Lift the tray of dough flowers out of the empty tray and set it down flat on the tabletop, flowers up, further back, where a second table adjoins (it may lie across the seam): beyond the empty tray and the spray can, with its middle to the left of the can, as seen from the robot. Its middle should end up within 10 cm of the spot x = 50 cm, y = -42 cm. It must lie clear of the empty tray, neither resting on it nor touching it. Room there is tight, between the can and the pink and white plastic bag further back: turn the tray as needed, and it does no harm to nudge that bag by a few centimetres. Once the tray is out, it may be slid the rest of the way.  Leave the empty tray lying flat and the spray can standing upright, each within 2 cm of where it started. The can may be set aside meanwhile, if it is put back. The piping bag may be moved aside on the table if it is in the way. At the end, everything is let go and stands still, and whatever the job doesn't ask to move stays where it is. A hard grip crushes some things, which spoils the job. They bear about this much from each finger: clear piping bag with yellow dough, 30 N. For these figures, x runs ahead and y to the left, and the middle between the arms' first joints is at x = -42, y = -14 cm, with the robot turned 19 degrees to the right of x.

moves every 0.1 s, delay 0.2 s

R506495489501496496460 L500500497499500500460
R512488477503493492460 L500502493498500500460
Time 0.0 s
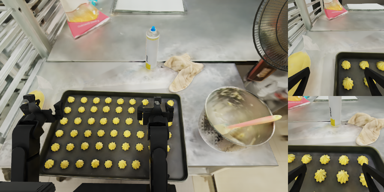C557 R510655341496538592600502503099e526678230 L397651341499534594600501501099e386678231

R522485471503491488460 L500500490499501500460
R520487470502489486470 L500501487498501499470
R517488476502489484486 L499503485497500500485
R512490479501488485500 L498500486
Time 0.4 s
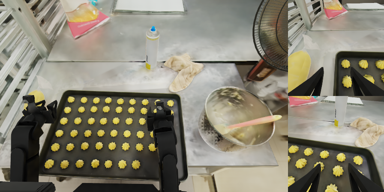C557 R514651333487537592598489518038e538673225 L398651339499536593600501501037e386678230

R510493484500488486500 L497500486498500500500
R509494487500488485500 L496501485
R507495489501488485500 L497500485498501500500
R506496490501488485500 L498501485
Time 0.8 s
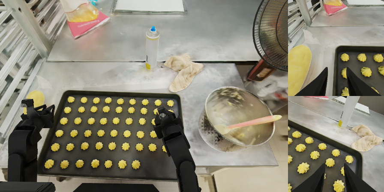C557 R517648327477540589588469536033e556664221 L397652334499538592600501501033e386678226

R504499492500488485500 L497500486498500501500
R503499494500487485500 L497501485
R502500497500487486500 L497501486498500500500
R503499499501488486500 L497502485
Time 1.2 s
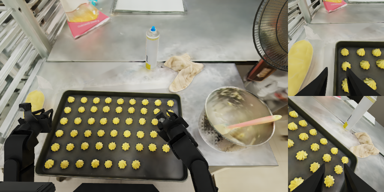C557 R518646324469543585571451551033e569654221 L397652329500541591600501500033e385678222

R502500501501488486500 L498500487498500500500
R502498502502488486500 L498501486
R503498503503487486500 L497500486498501500500
R502499503503486486500 L497502484497501500500
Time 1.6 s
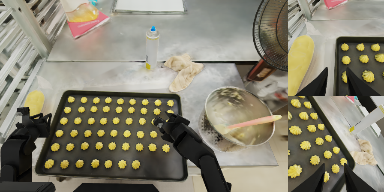C557 R519646323462549579549439562033e578644224 L397653325499544590600501500033e385677218

R503499503502487486500 L496501485
R503498502501487487500 L498501486498500500500
R503498502501486488500 L498502486497500500500
R504498502501486488500 L498500487498500500500
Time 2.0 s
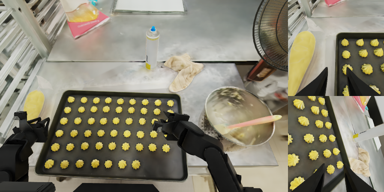C557 R518647322455555571522430568033e584635229 L396654320500547588600501500033e384676214

R504498502500486488500 L498501486498500500500
R504498502501486488500 L498502486498501500500
R504497503501486488500 L498502486497501500500
R503498501499485488500 L497502485497500500500
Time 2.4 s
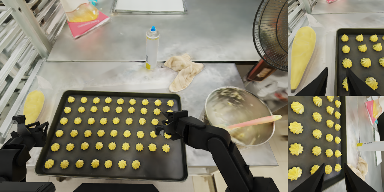C557 R519647322450562560494428570033e588627236 L396654315501549587600500499033e383676210

R503497503500485488500 L498501486
R503497504500486488500 L498502486498500500500
R501498503499486488500 L498503486497500500500
R501498504499486489500 L499501487498500500500
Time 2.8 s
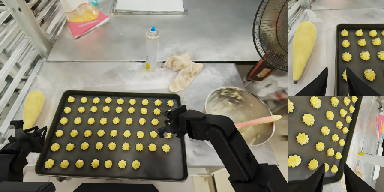C557 R519647321449572546466434567033e589620244 L396656310500552585600500499033e383674205

R500499505498486489500e503471525 L498502486497501500500
R501500504497487487500e502468526 L498502486
R502501506497486486500 L497501487498500501500e501496486
R499502507496485487500 L499503486497500501500e504496486
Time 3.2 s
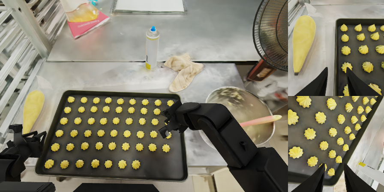C557 R519647322453582533442444559033e589612254 L396657306501555584600500499033e382673201

R497505509494486488500 L499502487
R497505511493487488500 L500503486497500499500
R497508514492487489500 L499504486497500499500
R499508517492487489500 L500501488498500499500
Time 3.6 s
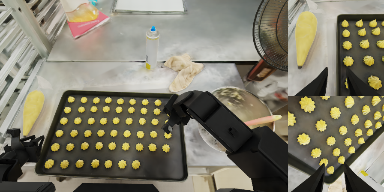C557 R521649325464592516423461550033e587599266 L395658301500558582600501499033e382671196

R508510520491488488500e481465535 L500503486
R510511522491488489500e478467533 L500502487498501500500
R520513526491489489500 L499503486
R524516527491488490500 L499502488498500500500
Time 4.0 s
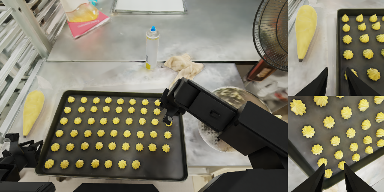C557 R522652331476597498410478537033e580589279 L395659297501560580600500499033e382670192

R520512521495493492500 L499502491e505497491
R521510520497494494500 L500501492498500500500
R523509521497489494500 L500502491
R524510523497492494500 L501502490
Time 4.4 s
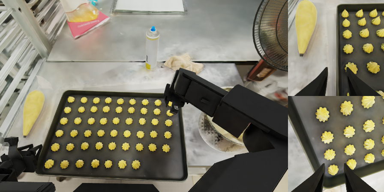C557 R529657338486598485403490523033e574582287 L394660294500561579600501499033e382668188

R521507519498493496500e485488514 L500502491498500499500
R518506515499494496500e487487512 L501501493
R516502514499496496500 L501499496
R511503512500496497500 L500500495
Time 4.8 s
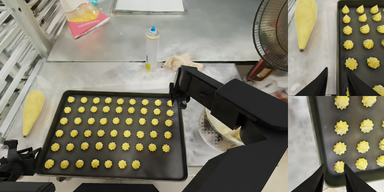C557 R538661345493598479401496512033e570581291 L394661292501563578600501498033e383667185

R509503509500496497500 L500501495
R506503505499496498500 L501501495
R505504505500497498500e492494507 L501500496
R505505505500497498500e491494507 L501500496
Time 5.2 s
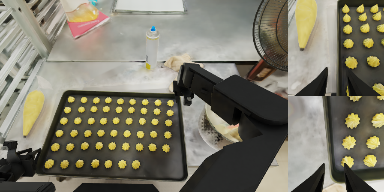C557 R542662348496597478400498508033e568579293 L394661291501563578600501499033e383666184

R505501506500496498500 L501500496499500499500
R504499508500497499500 L501500496e508500496
R503499506 L501500497e508501497
R501499504 L500499498
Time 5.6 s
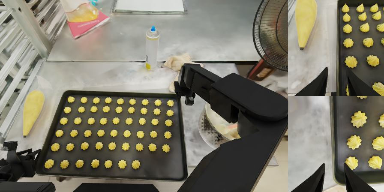C557 R544664349497597476400498504033e566579295 L395662291501563577600501498033e383666184

R498500502 L500499498
R498500501 L500499498
R498500502
R498500501
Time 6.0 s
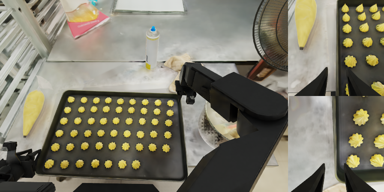C557 R545664350497597477400498505033e565579295 L395661290501563577600500499033e384666183

R498499501
hold
R499499501
R499499501
